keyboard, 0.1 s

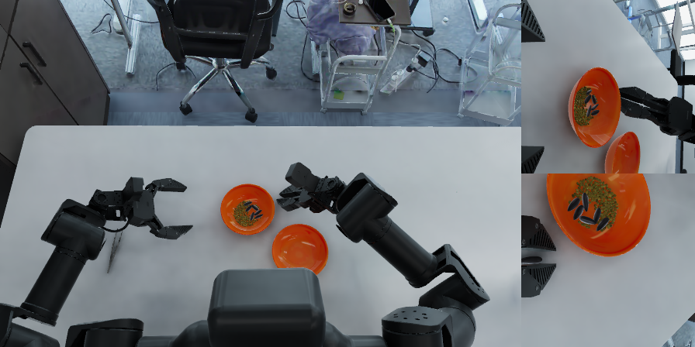R 70 1126 430, -52 82 23, 40 0 92, 15. L -180 1086 387, 85 50 18, 21 0 -98, 108. Camera 1150, 0 91 41, 100 0 0

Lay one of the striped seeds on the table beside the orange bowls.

R> d1 r6 s1 x1
